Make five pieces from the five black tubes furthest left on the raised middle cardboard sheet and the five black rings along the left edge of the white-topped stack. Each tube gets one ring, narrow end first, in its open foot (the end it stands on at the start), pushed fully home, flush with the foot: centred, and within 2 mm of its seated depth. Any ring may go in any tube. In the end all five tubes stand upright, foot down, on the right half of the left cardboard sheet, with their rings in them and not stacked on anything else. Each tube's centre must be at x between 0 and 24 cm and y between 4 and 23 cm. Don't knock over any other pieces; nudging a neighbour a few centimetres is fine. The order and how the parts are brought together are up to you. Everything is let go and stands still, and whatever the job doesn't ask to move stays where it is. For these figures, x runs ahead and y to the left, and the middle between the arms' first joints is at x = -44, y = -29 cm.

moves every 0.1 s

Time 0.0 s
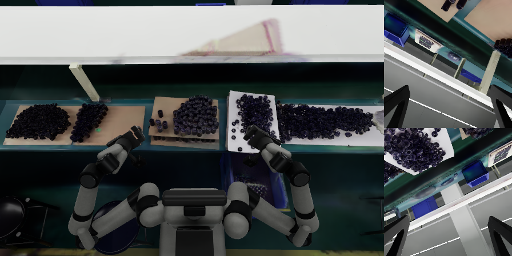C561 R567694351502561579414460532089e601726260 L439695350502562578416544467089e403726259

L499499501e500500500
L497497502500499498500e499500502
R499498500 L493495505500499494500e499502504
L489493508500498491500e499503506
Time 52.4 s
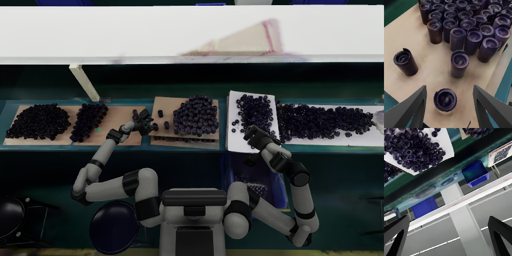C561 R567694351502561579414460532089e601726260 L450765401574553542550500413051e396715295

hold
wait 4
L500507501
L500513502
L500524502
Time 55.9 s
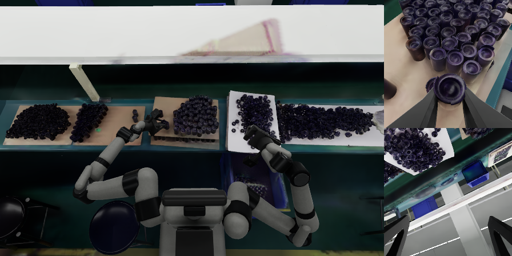C561 R567694351502561579414460532089e601726260 L467762398572556541550499413026e399717298

L567491495503500502490
L567490496504500502490
L568491495503500501490
L567491495503500501490
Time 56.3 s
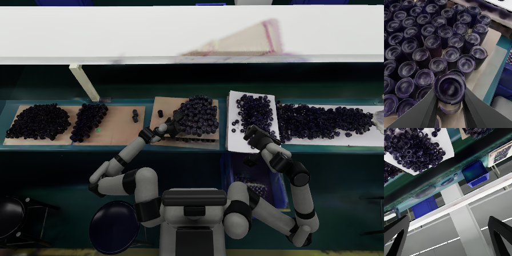C561 R567694351502561579414460532089e601726260 L494763394570559541550501413026e408728307

L568489495504500501490
L569489495503500501490e539517532
L568490496e544515532
L565492498503500501490
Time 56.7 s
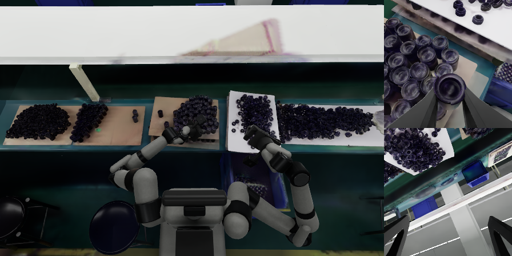C561 R567694351502561579414460532089e601726260 L522762390568561541549504413026e424737319

L567493496503500502490
L562497494
L556499496
L537502500
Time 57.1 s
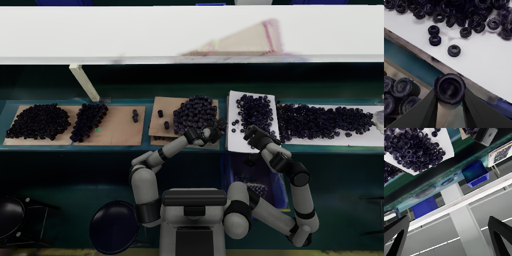C561 R567694351502561579414460532089e601726260 L545763387568561541548506412026e442742326

L523502500e524512499
L509499502e513509497
L502501501
L499499502
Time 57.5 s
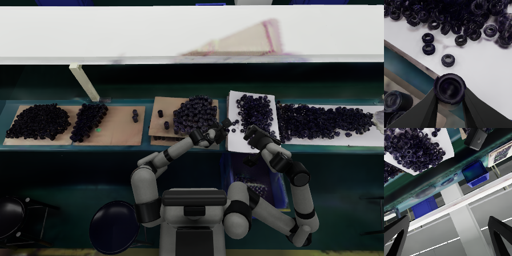C561 R567694351502561579414460532089e601726260 L549764387567561543548508413026e447744326

L499499502
L499499502
L499499502
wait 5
L506501503
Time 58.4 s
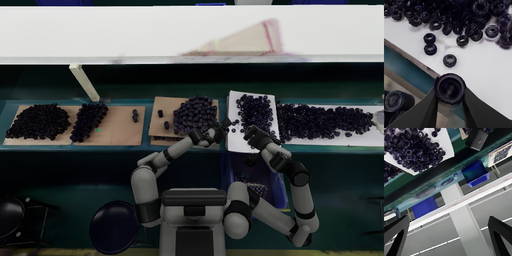C561 R567694351502561579414460532089e601726260 L549764388567561543549507413026e448744326

L511501506
L523500510
L531499514
L532497515
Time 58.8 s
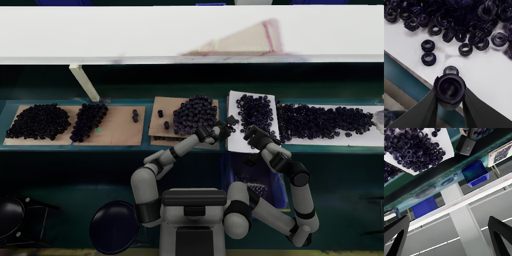C561 R567694351502561579414460532089e601726260 L555767392566562542550505413026e455743328

L531497512e529496506
L518503506e518501500
L508507501
L500512500
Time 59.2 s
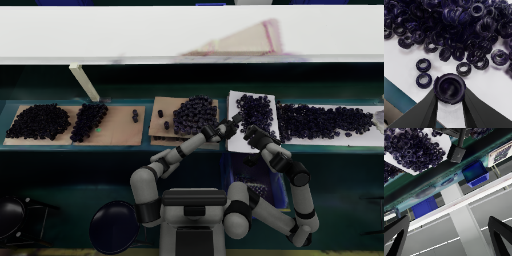C561 R567694351502561579414460532089e601726260 L563767396568560542549506413026e462743330

L498514500
L497514498
L496515498
L493518497
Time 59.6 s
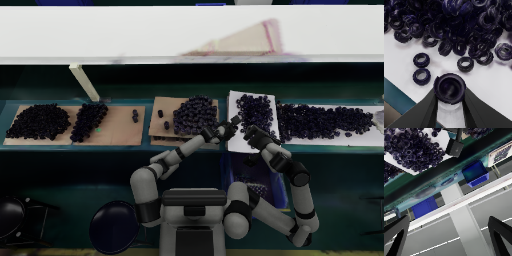C561 R567694351502561579414460532089e601726260 L563771396568559543549506413026e461744329

L492519497
L494515498
L494514498
L496508499
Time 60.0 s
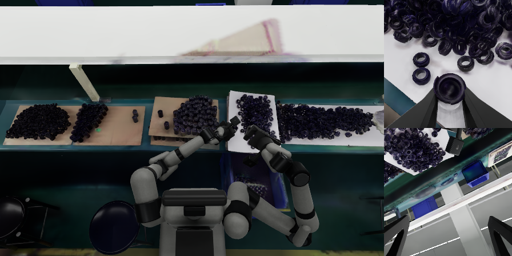C561 R567694351502561579414460532089e601726260 L563772396569558543549507413026e461744328

L498502499
L500487499
L501472499
L492470493
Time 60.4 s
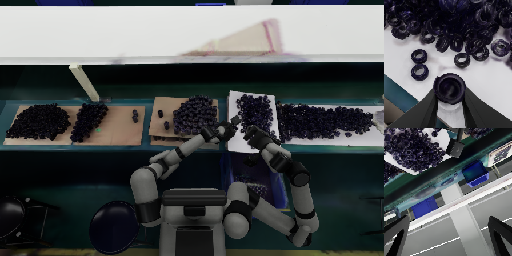C561 R567694351502561579414460532089e601726260 L562768394568561541548505412026e460744328

L483470491
L469485484
L457498484
L466501487
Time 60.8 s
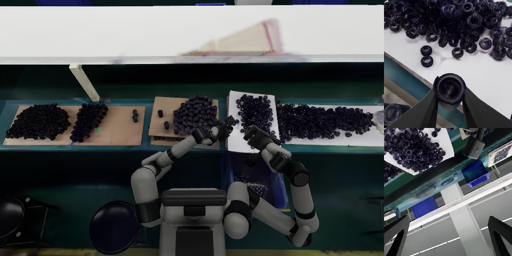C561 R567694351502561579414460532089e601726260 L552760388568560542548507412026e452745326

L478503491e485510488
L489501496e495507492
L497499498
hold
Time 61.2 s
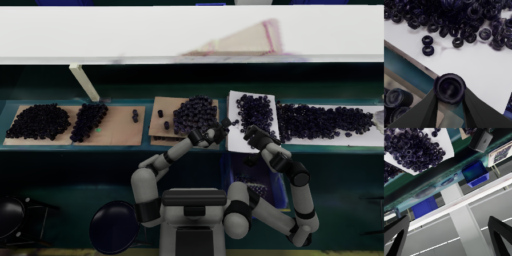C561 R567694351502561579414460532089e601726260 L548760386568560542548506413026e449747324

hold
hold
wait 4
L493499502
L486499504
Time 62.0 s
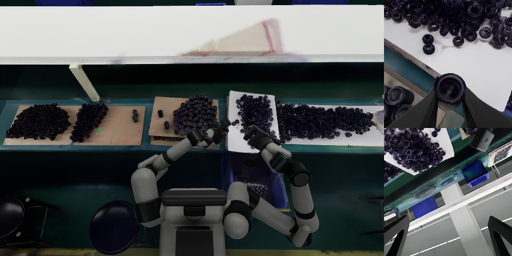C561 R567694351502561579414460532089e601726260 L546760386568560542548507413026e446747323

L468499509
L455500511
L442501515501495499490
L437501515501492499490
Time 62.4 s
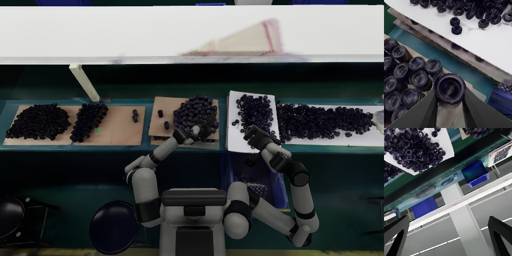C561 R567694351502561579414460532089e601726260 L529759391566560545551508415026e435745320

L437502513499490498490
L437506512498490498490
L438504512500490497490
L437504512500490497490
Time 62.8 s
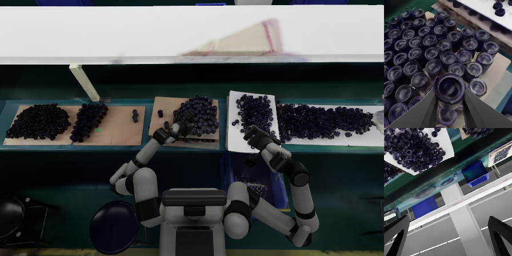C561 R567694351502561579414460532089e601726260 L499758399559557557566506425026e420745308

L438505511499490497490
L438505512499490497490e474489477
L439504511499490497490e476487479
L435504514500489499490
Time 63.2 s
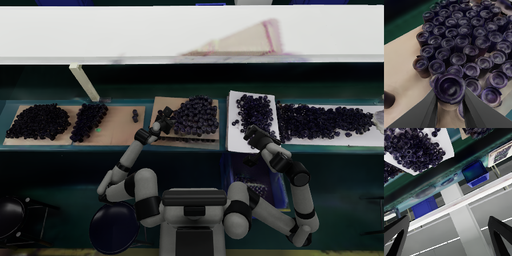C561 R567694351502561579414460532089e601726260 L476758404554555564575504434026e411742300

L435505514500489498490
L438506513499490497490
L437509513499489497490
L438510512499489497490
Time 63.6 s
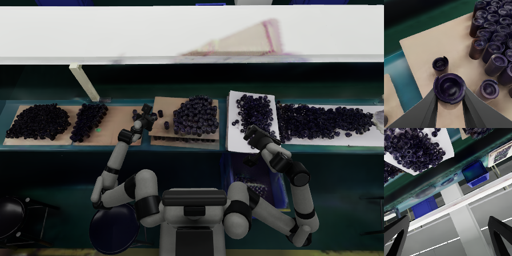C561 R567694351502561579414460532089e601726260 L446760410543553573586502448026e406740293

L440519510499491498490
L440525509500492499490
L442532507500492499490
L443534507500491500490
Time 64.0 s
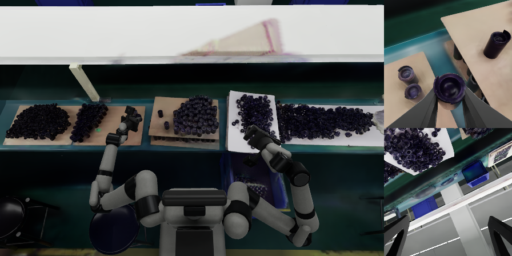C561 R567694351502561579414460532089e601726260 L421770414535553577591500459026e406740290

L461542504500494500490
L478546503500497499490
L497543501
L500532502
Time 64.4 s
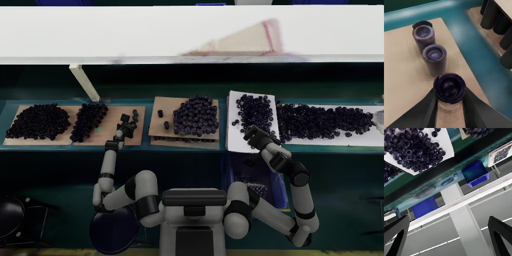C561 R567694351502561579414460532089e601726260 L412790413532555577593499463026e408743290

L502514505
L500508504
L501506501
L502505500
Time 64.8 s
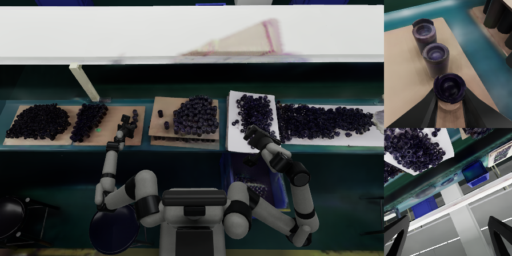C561 R567694351502561579414460532089e601726260 L412791415531553579593500463026e409745291

L502503501500500500529
L502502501500500500529
L502503500500500499526
L499501500500499499507
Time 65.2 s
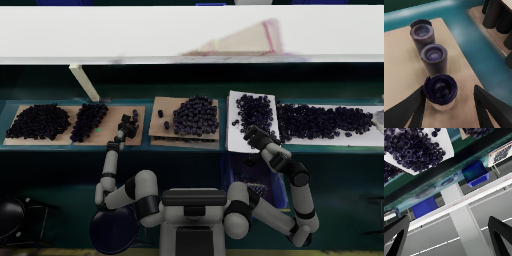C561 R567694351502561579414460532089e601726260 L412791415532553579593500462053e409745292

hold
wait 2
L500493500
L499485498
L500469495
